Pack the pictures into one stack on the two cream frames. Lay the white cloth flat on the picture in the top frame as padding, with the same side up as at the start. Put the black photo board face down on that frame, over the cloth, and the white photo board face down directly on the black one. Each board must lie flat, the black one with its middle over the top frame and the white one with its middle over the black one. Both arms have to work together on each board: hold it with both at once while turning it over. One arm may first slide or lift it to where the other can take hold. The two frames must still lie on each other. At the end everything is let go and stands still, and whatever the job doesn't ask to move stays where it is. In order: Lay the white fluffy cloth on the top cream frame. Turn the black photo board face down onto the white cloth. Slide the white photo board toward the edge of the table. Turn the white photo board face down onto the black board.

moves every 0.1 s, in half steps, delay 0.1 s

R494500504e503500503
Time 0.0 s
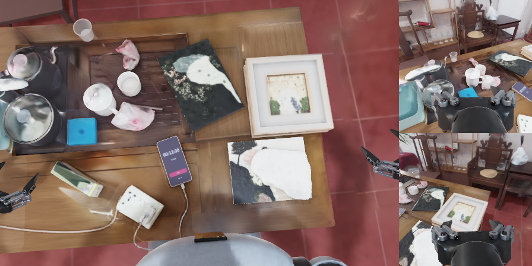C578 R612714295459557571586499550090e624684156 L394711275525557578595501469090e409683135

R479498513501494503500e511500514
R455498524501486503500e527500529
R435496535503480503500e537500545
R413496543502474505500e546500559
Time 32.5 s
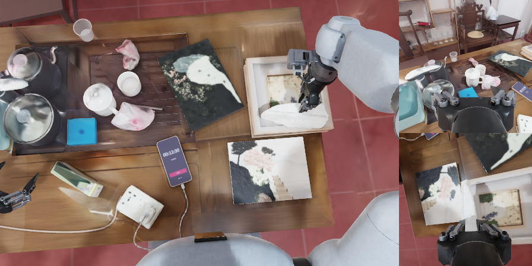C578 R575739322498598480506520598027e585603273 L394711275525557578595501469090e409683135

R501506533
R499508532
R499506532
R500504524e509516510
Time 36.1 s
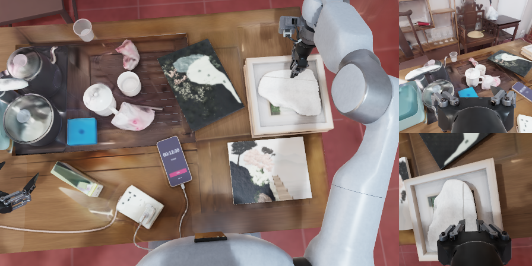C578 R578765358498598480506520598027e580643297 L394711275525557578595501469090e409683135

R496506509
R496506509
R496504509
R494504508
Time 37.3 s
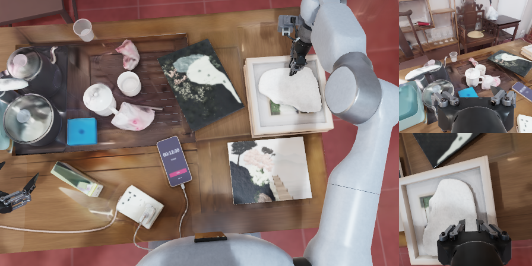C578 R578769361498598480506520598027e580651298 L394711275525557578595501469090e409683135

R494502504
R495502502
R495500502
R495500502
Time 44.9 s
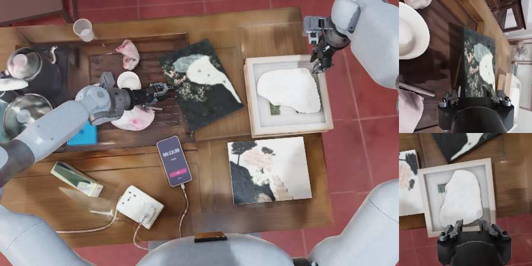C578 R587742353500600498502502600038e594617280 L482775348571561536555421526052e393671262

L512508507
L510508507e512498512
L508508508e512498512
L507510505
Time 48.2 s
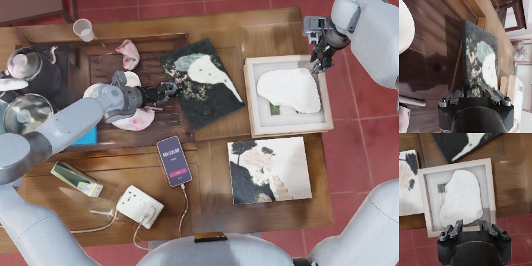C578 R587742353500600498502502600038e594617280 L489780351571561536555421526036e398674267

L498430499502500495490
L499420502507500490469
L496410498509500484475
L498400495511502481479
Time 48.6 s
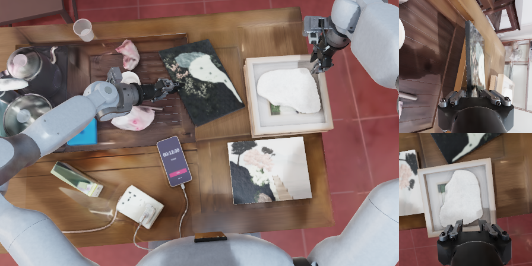C578 R587742353500600498502502600038e594617280 L489766351574556538550417524017e393669263

L495398476510506478484
L492398459510510476488
L491394441509514475489
L491388435510516476489
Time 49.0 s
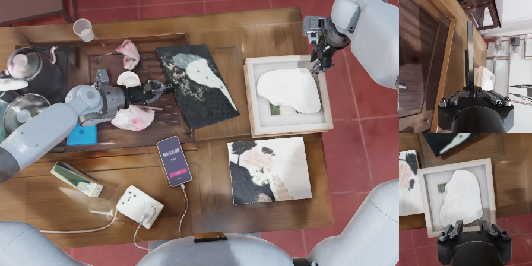C578 R587742353500600498502502600038e594617280 L485749341583544534540410517012e385665252

L491388431510516476489
L489390430509516475490
L491390431509516475490e473472442
L491388431510516476490e481456453
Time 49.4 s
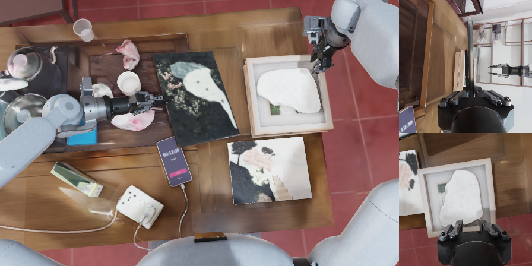C578 R587742353500600498502502600038e594617280 L482731326592529525528404508012e378660240

L498390429509516475490
L505392430506514476490
L512390433505512478490
L516388433504510476490
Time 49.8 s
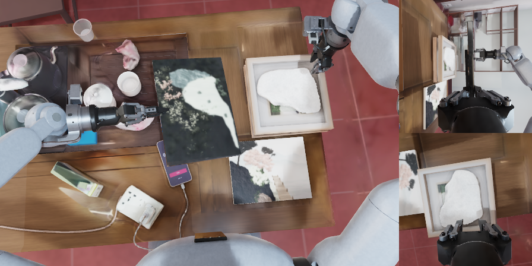C578 R587742353500600498502502600038e594617280 L482712311598514517514401502012e376649234

L519386432504510476490
L519388432504512476490e509438475
L513426460505508485490e507460488
L506470487502502495490
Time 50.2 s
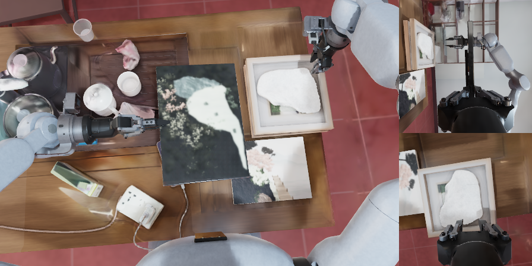C578 R587742353500600498502502600038e594617280 L485694299600501510501400500012e377639230

L500488500
L502484501
L501482503
L501482503
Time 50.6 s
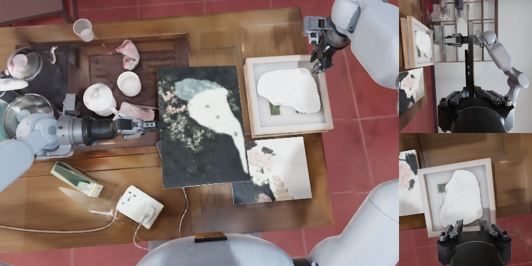C578 R587742353500600498502502600038e594617280 L485694299599501510501400500012e377638229

L501486503
L502492501
L502494501
hold
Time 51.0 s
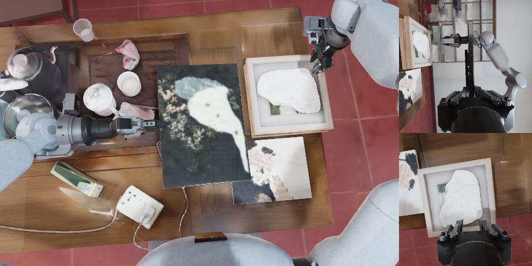C578 R587742353500600498502502600038e594617280 L485693299599500510500400499012e377638229

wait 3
R497502492499502502500e503500499
R492506473492510508500e511500494
R484514441485522515500e523502488
R472518414477532523500e534502482
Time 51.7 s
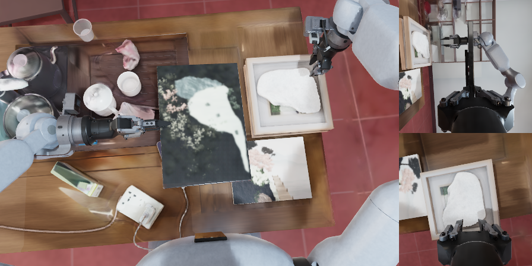C578 R585742348494600493510507599038e597617279 L485693299599500510500400499012e377638229

R456514391471540531500e544502475
R439504379464546537500e550504470
R425490371458550541500e556506466
R407472374454552545500e558510462
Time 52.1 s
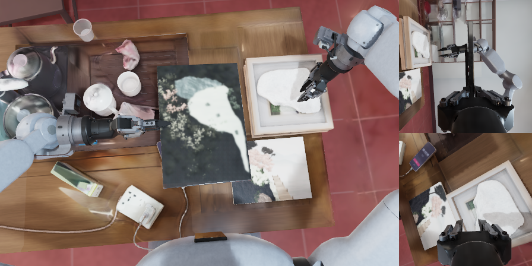C578 R572743325463590477536537585038e607618273 L485693299599500510500400499012e377638229

R394448384452552551500e559512460
R389426399449550556500e558516458
R396406419448548558500e555518459
R406392439448544558500e552520457
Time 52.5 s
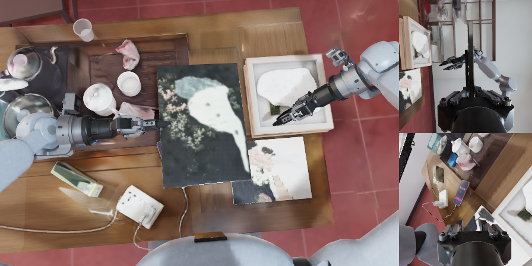C578 R549727305422556472539578549038e618621265 L485693299599500510500400499012e377638229

R421382461451540557500e549520458
R439384480455536552500e541520461
R458394492462530547500e535518465
R474410500469524541500e528516471
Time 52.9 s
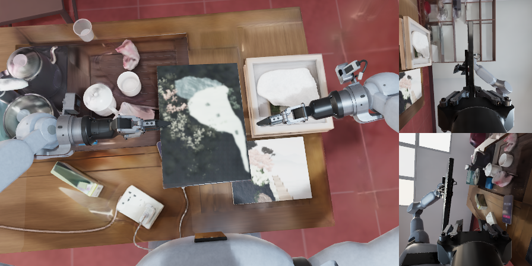C578 R536703301402514484512599512038e627625258 L485693299599500510500400499012e377638229

R487432501477516532500e520514478
R494460499486508518500e512508488
R496484498495504507500e504502495
R498496499
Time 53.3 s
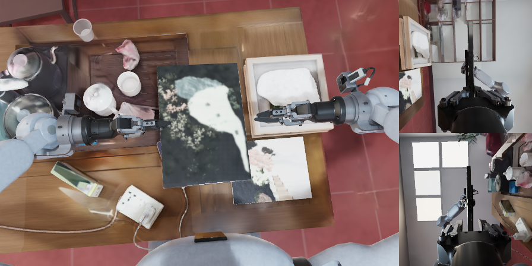C578 R535694302400498492498600501038e630627254 L485693299599500510500400499012e377638229

hold
hold
hold
R486502498500500500506
R476504496500500500506
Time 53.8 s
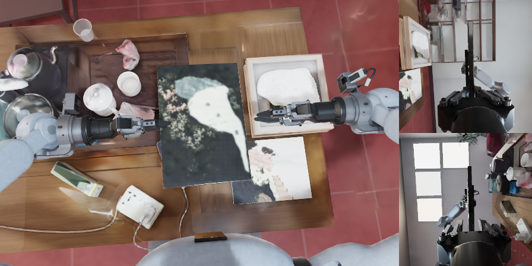C578 R534694302400498493498600501039e630627255 L485693299599500510500400499012e377638229

R470504493500498500505
R474502495
R480502496
R482500496
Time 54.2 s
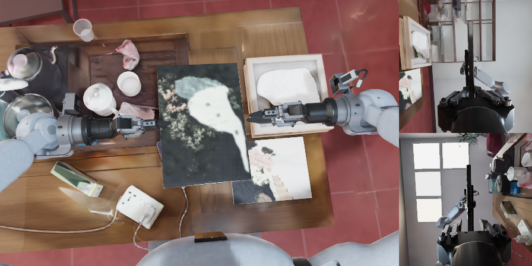C578 R529695301400498492498600501044e628627257 L485693299599500510500400499012e377638229

R480500496
R480500496
R482500496
R484500497
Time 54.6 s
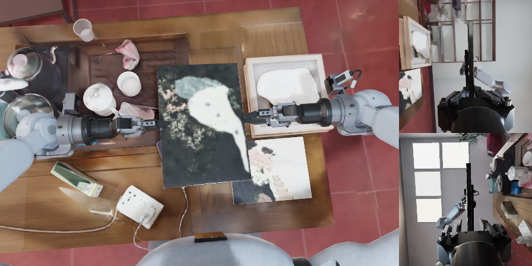C578 R526695301400498492498600501044e627626258 L485693299599500510500400499012e377638229

R485500495
R486500496
R488500497
R488500497
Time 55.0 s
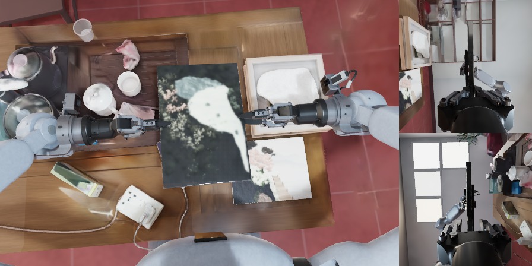C578 R524695301400498492498600501044e626626259 L485693299599500510500400499012e377638229

R488500497
R486500496
R486500496
R486500496
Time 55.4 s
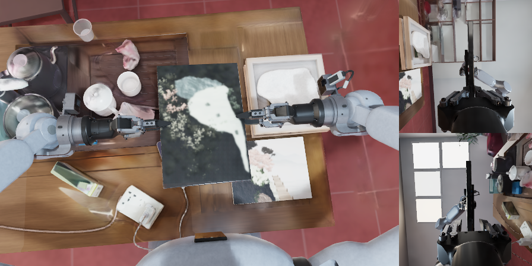C578 R522695301400498492498600501044e626626260 L485693299599500510500400499012e377638229

R488500497
R488500497
R488500497
R486500496
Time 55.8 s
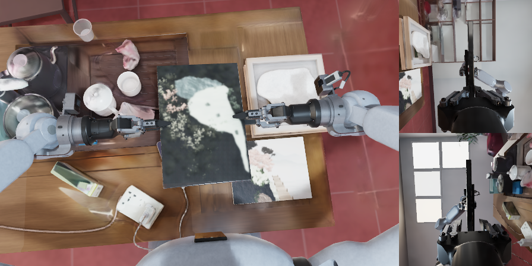C578 R520695301400498492498600501044e625626261 L485693299599500510500400499012e377638229

R491500496
R495500498500498500460
R498500499500498500460
R498500499500500500468
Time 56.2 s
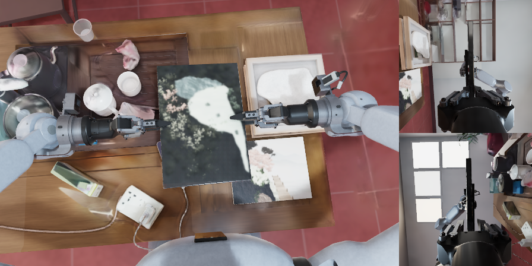C578 R519695300400498492498600501019e625625261 L485692299599500510500400499012e377638229

R498500499500500500482
R498500499500500500482
R498500499500500500482
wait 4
R500492500508500501490 L500492500507500499490
R500484500515500500490 L500484500515500500490
R500470500527500503490 L501470498528500501490e504476491
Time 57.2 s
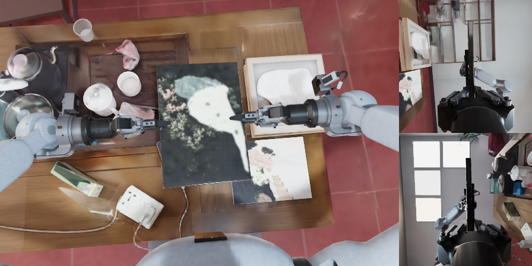C578 R519693300400498492498600506019e625625260 L485691299599499510500400494012e377637228

R500462500536498503490 L501460498538500503490e507470488
R500458500538498503490 L501458498540500504490
R500458500540500504490 L501458498538500503490
R501458498540500504490e534516458 L501458498538502503490e498490479
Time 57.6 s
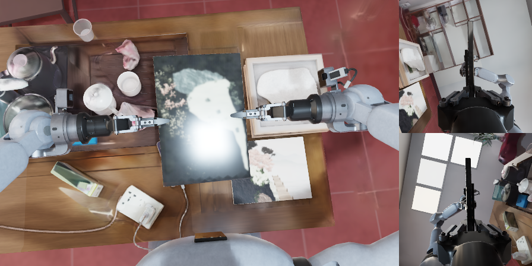C578 R519686301400498491495594533019e629625254 L485684299599499510503405467012e377634224

R500456500540500504490e534520458 L500458500540502502490e499488482
R500456500540500504490 L500458500540500502490
R500458500540500504490 L501458498539500502490
R499456502540500504490 L501456498539500502490
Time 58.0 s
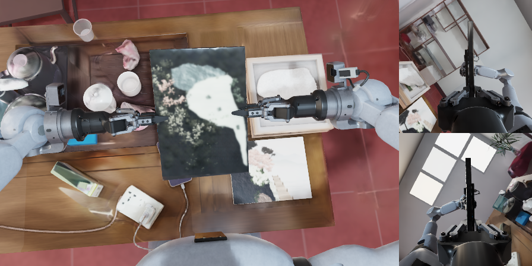C578 R519678301400498491493581558019e634627247 L485676298600499510504419442012e376635220

R499456502538500503490 L501458498540500502490
R500456500540500504490e522520470 L501456498540500502490
R502456501540500504490e524524471 L503456499540500504490
R502456501540500504490 L503456499540500504490
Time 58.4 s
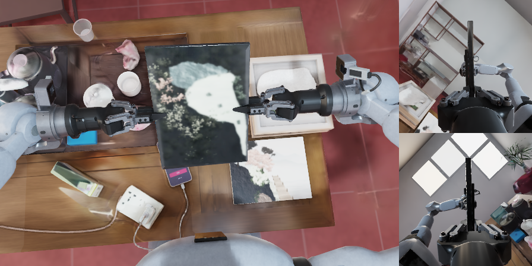C578 R519670301400498490491562578019e637629242 L485668298600498509506438422012e374637215

R499456502540500502490 L502458501540500502490
R500458500540500502490 L500460500540500502490
R500458500540500504490 L501458498540500504490
R500458500540500504490 L503458499538500503490
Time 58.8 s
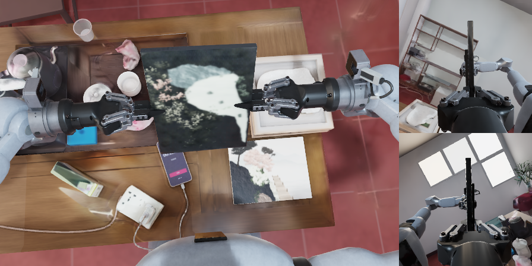C578 R519662301401499490490537592019e639630238 L485660297600498509507463407012e373638212

R501456503538500503490 L502458501539500502490
R501456503540500502490 L502458501540500502490
R500456500540500502490 L503458499540500504490
R500456500540500504490 L503458499540500504490
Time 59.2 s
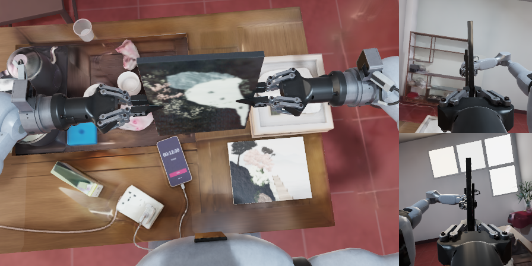C578 R519654302401500489489509599019e640631236 L485652297600498508508490401012e373639210

R501456503540500504490 L502458501540500502490
R501456503540500504490 L502458501540500502490
R499456502540500502490 L502458501540500504490
R500456500540500502490 L502458501540500504490
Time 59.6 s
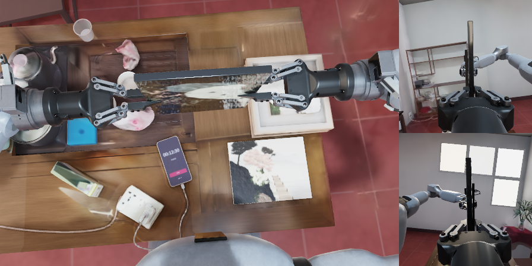C578 R518646302401500489489481598019e640631234 L485644297600498507508519402012e373639209

R502456501540500504490e505508493 L502460501540500504490
R502456501540500504490 L502460501540500504490
R502456501540500504490 L502460501540500502490
R502456501540500502490 L502460501540500502490
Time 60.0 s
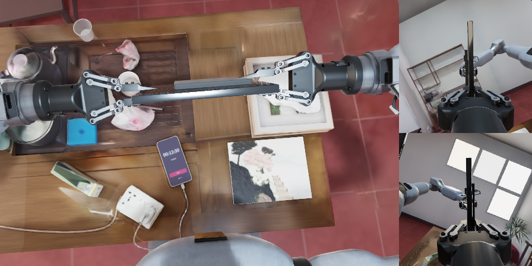C578 R518638303401500489490454588019e641631233 L484637297600498507507546411012e373638209

R501456503539502502490 L504460502540500504490
R501456503540502504490 L503460503540500504490
R501456503540500504490 L503460503540498504490e499504506
R499456502539500502490e504514506 L501460503540498504490e497510507
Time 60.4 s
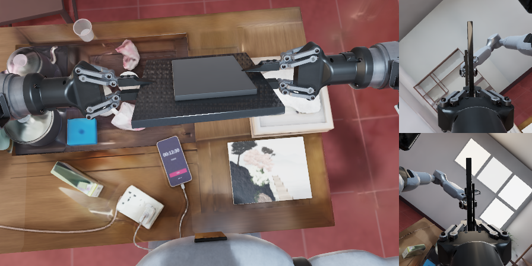C578 R519630303401501490492431572019e641631233 L485629297600499506505569428012e374637210

R497454501540500502490e505518509 L501460503540500502490
R501456498540500504490 L501460503540500504490
R503456499538500503490 L503460503538500503490
R503456499540500504490 L503460503540500504490e500504515
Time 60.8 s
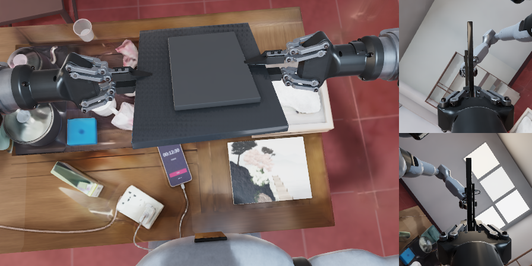C578 R518621303400502490494413550019e641633235 L485622297600500506503587450012e374638211

R500456500540500504490e501514513 L500460504540500504490e499510517
R498456499540500502490e507538525 L500460504539500502490
R500456500540500502490 L503460503539500502490
R501464498531500503490 L501468503531500503490
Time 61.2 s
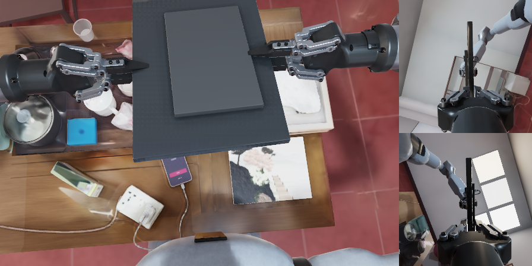C578 R518613304400502491496403523019e641637238 L484614298600501506501597477012e373641214

R501474498523500503490 L501476503523500502490
R501486498511500500490 L503488503511500500490
R500494500 L503496503
hold
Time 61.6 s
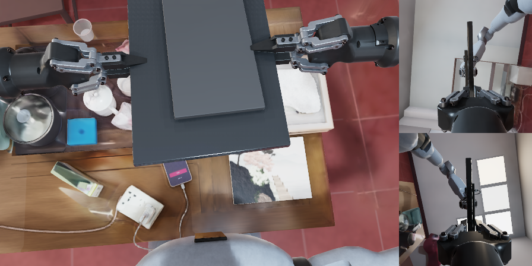C578 R518609304400502491497401513019e642642241 L484611298600501506500599487012e373646218

hold
hold
R500500500502500501526
R498500499500500500526
R500500500500500500522
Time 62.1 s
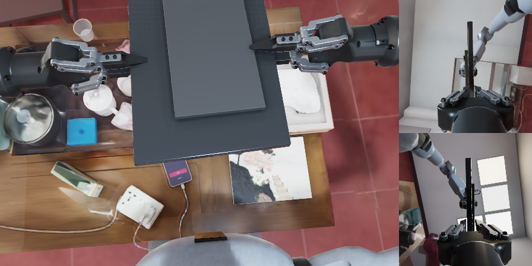C578 R518609304400502491497401513038e642642241 L485612298600502506499599486012e373645218

R502502501500500500507 L497494501
L496494500
L496496500
L497496501
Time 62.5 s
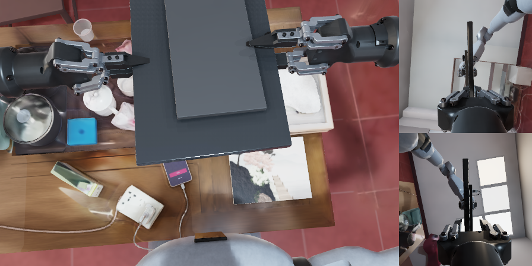C578 R518609303400502491497401513044e642643240 L485612298600501506499599486012e373645219

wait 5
R512500499500504500500e507510490
R545498498500518500500e520538459
R582496492503532499500e534572423
R608496484504542500500e533596399
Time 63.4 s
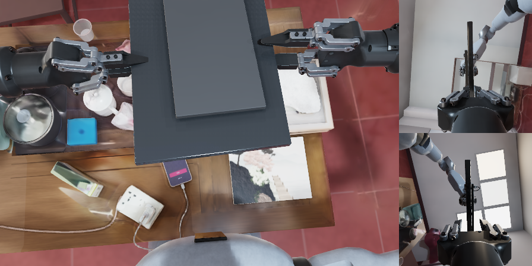C578 R528609304400503504498401514044e645650232 L485611299600501506500599486012e373645219

R610500478502544501500e523600392
R597508477500540500500e511588405
R561508481500526500500e501558437
R522502485502510501500e499526473
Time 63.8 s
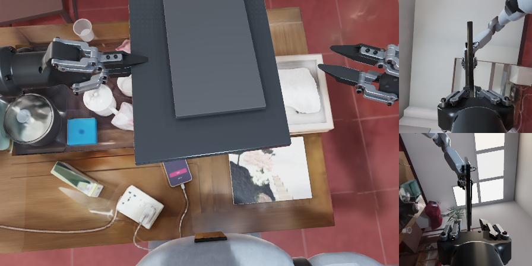C578 R548610302405502532503401514044e649665216 L485611299600501506500599486012e373645219

R501502494
hold
hold
hold
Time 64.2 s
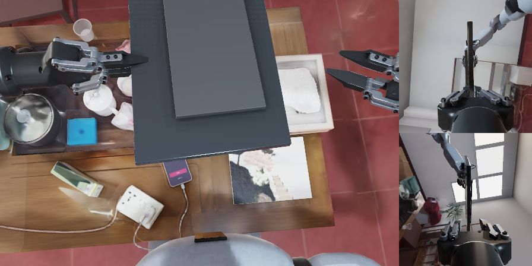C578 R548610301405502532503401513044e649668214 L485611299600501506500599486012e373645219

hold
L500502504e499500502
L504508521496498498490e503496508
L510520546491494496490e505492518
L514536572486490498490e507488529
L518552593481488498490e511486540
L522566610480484496490e515484550
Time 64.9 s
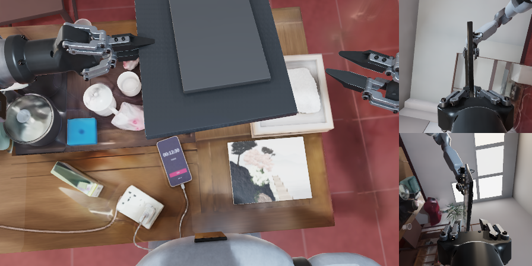C578 R548610301405502532503401513044e649668214 L487616312599498512504597478012e375643225

L524586624479482497490e519486556
L526608634478480499490e525488568
L528628639479478502490e531490575
L527650638481476505490e535496579
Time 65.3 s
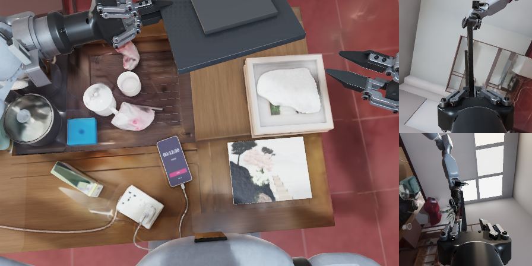C578 R548610301405502532503401513044e649668214 L493635338596499527511593466012e380641237

L527668632482476507490e542502584
L528684621485478509490e547508586
L530696605491480511490e553516589
L531704588495482515490e558526587
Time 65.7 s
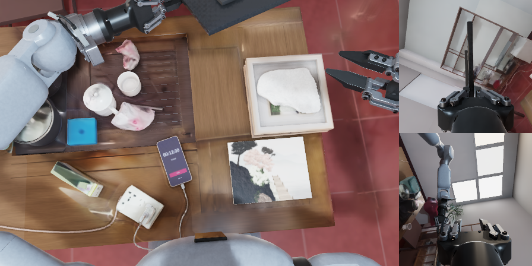C578 R548610301405502532503401513044e649668214 L499669364590506544513591460012e389642254

L535704565501484518490e562534584
L540698544505490518490e567540582
L548690519508496517490e573546578
L555680500512502516490e576554571
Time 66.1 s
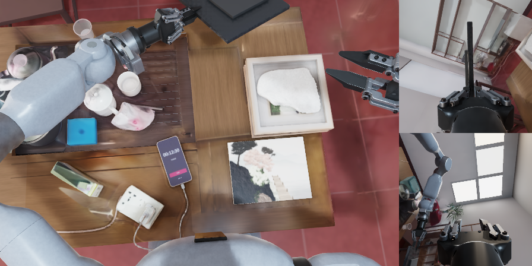C578 R548610301405502532503401513044e649668214 L506707375584513552507594465012e402649270

L561664476516508514490e576558562
L567648457519512513490e577560553
L572632440519516511490e576562546
L579614425519520506490e575562537
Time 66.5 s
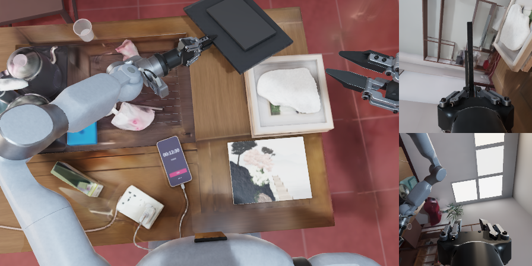C578 R548610301405502532503401513044e649668214 L519736369587513548497598479012e417661282

L578598416519524502490e574562530
L575582408518526499490e568558523
L567568407516524498490e561552516
L559554410514524497490e554544511
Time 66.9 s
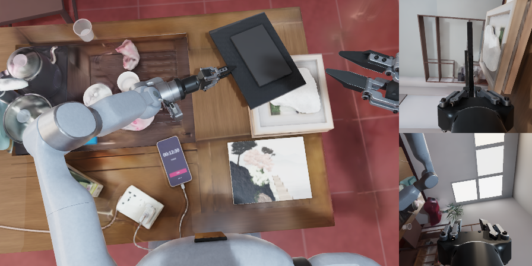C578 R548610301405502532503401513044e649668214 L534752352594506534496600493012e430671287

L551542418511522496490e547538507
L541532431508518497490e538530503
L530522446505514498490e525522502
L520514465504508500490e515514500
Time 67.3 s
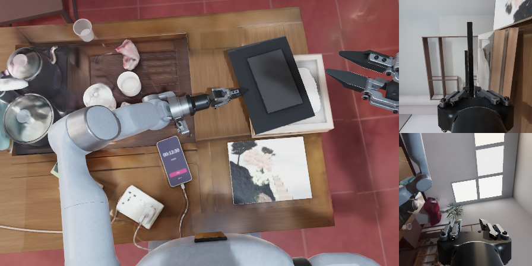C578 R548610301405502532503401513044e649668214 L542758338597501522499600499012e438678288

L509506484e508506501
L504502491
L505502493
L505500493
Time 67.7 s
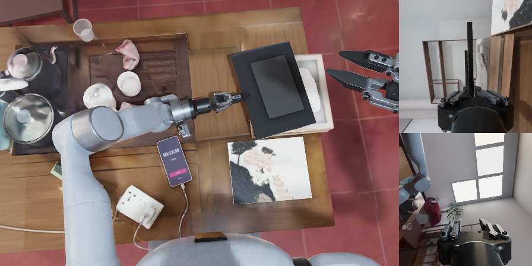C578 R548610301405502532503401513044e649668214 L543759337598501522498600500012e439678288

L504500495
L504500495
L504500495
L502500495
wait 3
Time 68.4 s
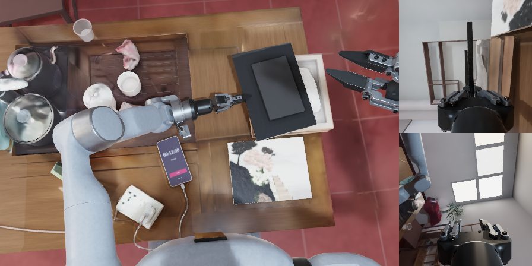C578 R548610301405502532503401513044e649668214 L543759336598502521498600500012e440679288

hold
L499504502
L499506502
L500510500
L502510496e490520493
L501510498e486520492
